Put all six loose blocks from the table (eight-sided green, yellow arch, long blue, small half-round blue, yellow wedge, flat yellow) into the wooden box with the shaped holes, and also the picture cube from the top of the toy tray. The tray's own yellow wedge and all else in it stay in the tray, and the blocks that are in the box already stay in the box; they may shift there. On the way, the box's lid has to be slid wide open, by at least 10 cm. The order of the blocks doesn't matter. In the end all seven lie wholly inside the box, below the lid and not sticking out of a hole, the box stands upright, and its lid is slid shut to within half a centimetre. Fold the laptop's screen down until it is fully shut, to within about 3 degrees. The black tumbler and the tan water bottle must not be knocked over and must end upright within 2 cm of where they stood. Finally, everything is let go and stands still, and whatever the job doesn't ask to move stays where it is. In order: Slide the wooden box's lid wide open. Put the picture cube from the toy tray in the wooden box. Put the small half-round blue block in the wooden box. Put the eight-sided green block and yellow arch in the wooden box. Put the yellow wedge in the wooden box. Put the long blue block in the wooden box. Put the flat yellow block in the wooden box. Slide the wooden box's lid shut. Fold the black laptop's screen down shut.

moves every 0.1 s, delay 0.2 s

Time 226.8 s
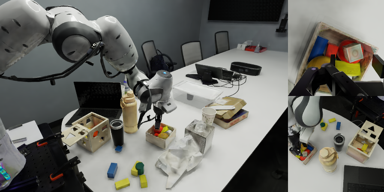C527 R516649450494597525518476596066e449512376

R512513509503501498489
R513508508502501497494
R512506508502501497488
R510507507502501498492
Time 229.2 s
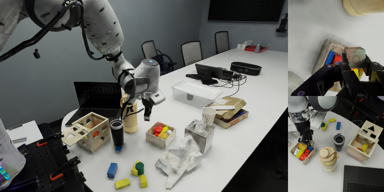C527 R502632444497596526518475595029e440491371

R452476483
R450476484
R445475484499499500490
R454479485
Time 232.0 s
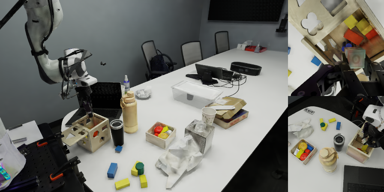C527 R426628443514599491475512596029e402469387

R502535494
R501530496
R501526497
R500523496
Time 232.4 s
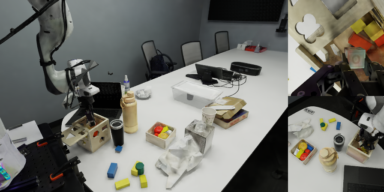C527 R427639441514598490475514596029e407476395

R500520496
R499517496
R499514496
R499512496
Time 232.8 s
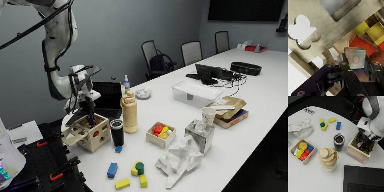C527 R428646441514598490475514596029e409481400

R499511496
R499511496
R499510496
R498507496
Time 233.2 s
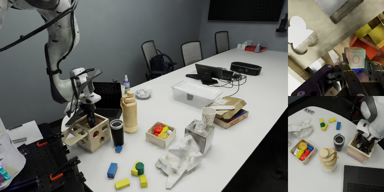C527 R428649440514598490475514596029e409483402

R498504496
R498502496
R498501496
R498500496
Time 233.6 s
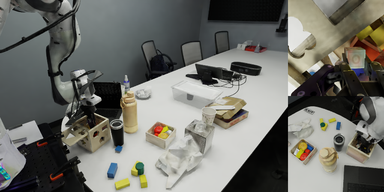C527 R428651440514598490475514596029e409485404

R498500496
R498500496
R498500497
R498499497
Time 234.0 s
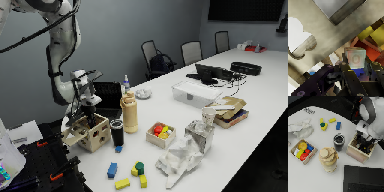C527 R428651440514598490475514596029e409485404

R498499498
R498499498
hold
hold
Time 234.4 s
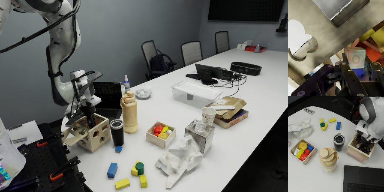C527 R428652440514598490475514596029e409485404

hold
R501498500
R501498500
R501498501
R501498501
R501498501
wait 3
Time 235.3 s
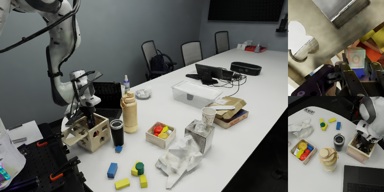C527 R428652439514598490475514596029e409485404

hold
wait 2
R499500499499500500514
R499500499499500500509
R499500499499500500509
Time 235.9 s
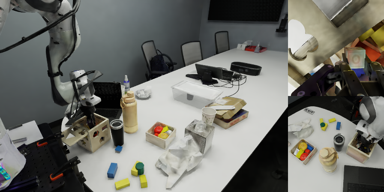C527 R428651440514598490475513596029e409485404

R500499499
R498487501
R496474502
R495453505
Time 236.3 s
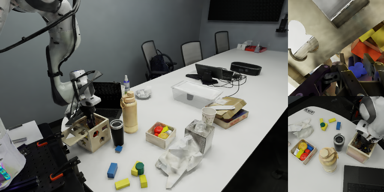C527 R428651440514598490476513596038e409484403

R496436506
R499427505501497499525
R501425502501494499525
R509434491503486498522
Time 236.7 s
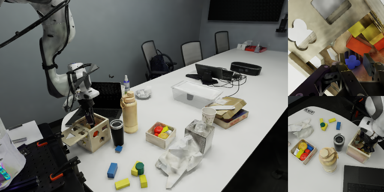C527 R426640443514598489476514596039e406477397

R516444483504480498513
R526461472504476498500
R532474467505475499500
R524486476505481499500
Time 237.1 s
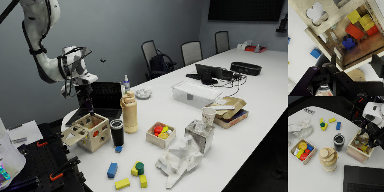C527 R429622442518598494464512593064e399466382

R526497476506480499500
R527506476507478499500
R522507482506481500500
R524515481506481501500
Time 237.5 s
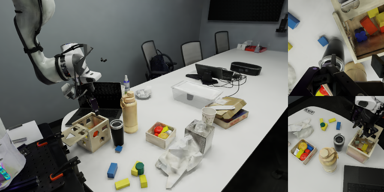C527 R437617434520598501447510584064e398462374

R525522482507478501500
R520522488506482502500
R521527490505484502500
R518526495504487502500
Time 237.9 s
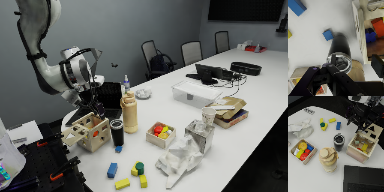C527 R443619426520597510431506572064e403463372

R517529497504487502500
R518528499505488502500
R516524502505491503500
R521530500506489504500
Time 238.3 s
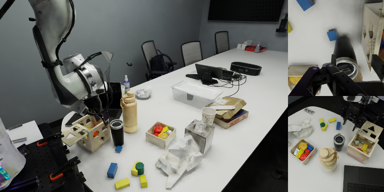C527 R447624422518597515421505561064e411467373

R522538498506484504500
R518534500506486504500
R520541500507485505500
R520545501507482505500
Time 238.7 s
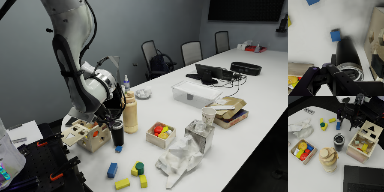C527 R452630419515597521413503549064e424474368

R516539505507484504500
R515539506507483505500
R512537508507484506500
R511533508506484506500
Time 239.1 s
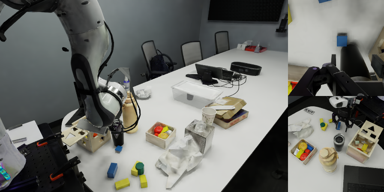C527 R457639416510596526407500537064e437484361

R510530508506485505500
R508527507505487505500
R507523504504489505500
R506520502504491504500
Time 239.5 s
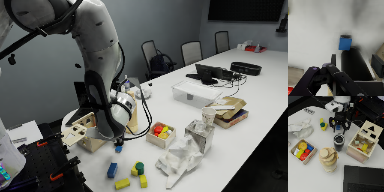C527 R460647417504595530403497524064e444494359

R505519501503492504500
R504517501503492504500
R503517500503492504500
R503517500503492504500
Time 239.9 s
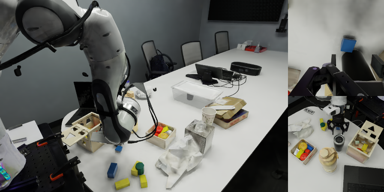C527 R462651418501595532402495517064e448500358

R501514500502494504500
R500512499502496503500
R499510499501497503500
R498508499501497503500
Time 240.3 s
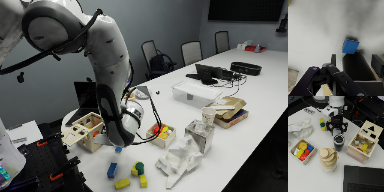C527 R464653418498594534401494512064e450503358

R498507499501497503500
R498507498501497503500
R499507498501497502500
R499506499
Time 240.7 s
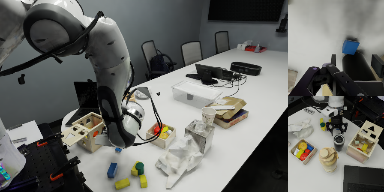C527 R464654418497594534401493511064e450504358

R499503501
hold
hold
R500498500
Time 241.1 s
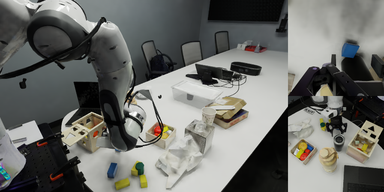C527 R463656418495594535401491509064e451507358

R500498500
R500498500
R500498500
R500498500
R500498500
R500498500
R500498500
R500498500
R500498500
R500498500
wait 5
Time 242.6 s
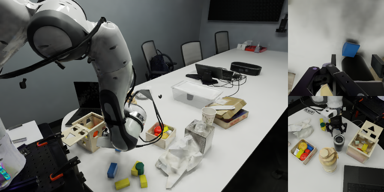C527 R463655418495594535401491509064e451507358

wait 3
R500511503
R500522507
R499532511
R497540514500499501500
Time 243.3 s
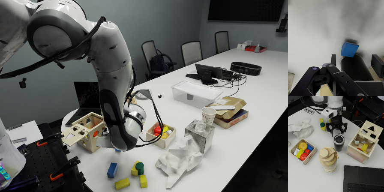C527 R463656418495594535401491509064e451507358

R498534514501499501495
R501527511501500501495
R503518507501500501491
R505512504501501501494
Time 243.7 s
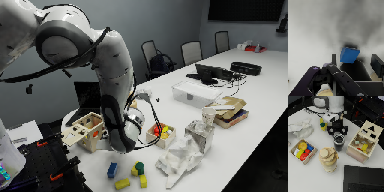C527 R462662420495594534401492508060e453512360

R505509504501501501489
R504509503501501501493
R502509502500500501460
R500508501500500501460
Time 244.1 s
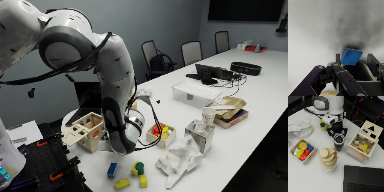C527 R462664421495594534401492508048e453514360

R499505500500500501460
R499502500500500501468
R499501499500500500472
R499501499500499500472
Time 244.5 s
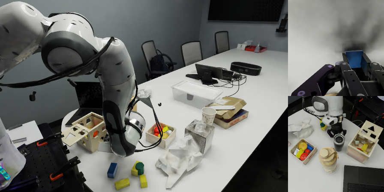C527 R463666422495594535401492509028e454516361

R498492495500499500472
R498483491
R497470486
R496456482499500499490
